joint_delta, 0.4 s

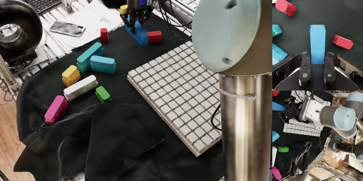R joints -17 -58 65 -96 -90 -8, 708 -117 104, 0 0 -100, -14 -99 0, 32. Camera 133 387 716, 45 -40 -80, -65 -76 2

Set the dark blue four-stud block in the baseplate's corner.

R433425618455498834469
